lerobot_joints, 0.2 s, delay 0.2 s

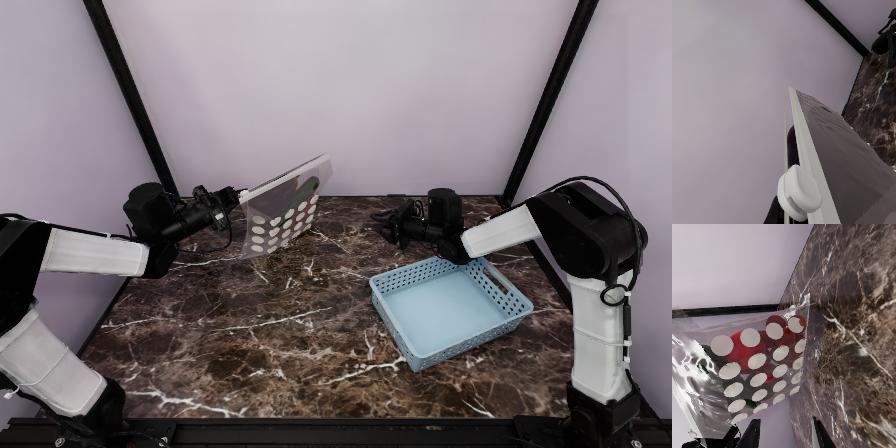R joints 30 118 63 39 -29 82, 458 -87 131, 55 80 -23, -14 -19 -97, 29. L joints -11 90 40 55 37 48, 407 218 254, 67 -74 6, -45 -46 -76, 1. Camera -180 8 658, 77 1 -64, 0 -100 -1
{"right_j1.pos": 30.2, "right_j2.pos": 118.3, "right_j3.pos": 63.0, "right_j4.pos": 39.5, "right_j5.pos": -29.1, "right_j6.pos": 82.2, "right_grip.pos": 31, "left_j1.pos": -10.8, "left_j2.pos": 90.2, "left_j3.pos": 40.1, "left_j4.pos": 54.6, "left_j5.pos": 37.2, "left_j6.pos": 47.5, "left_grip.pos": 2}

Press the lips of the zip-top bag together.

{"right_j1.pos": 30.2, "right_j2.pos": 118.3, "right_j3.pos": 63.0, "right_j4.pos": 39.5, "right_j5.pos": -29.1, "right_j6.pos": 82.2, "right_grip.pos": 32, "left_j1.pos": -19.3, "left_j2.pos": 89.6, "left_j3.pos": 35.4, "left_j4.pos": 56.1, "left_j5.pos": 22.6, "left_j6.pos": 67.2, "left_grip.pos": 0}
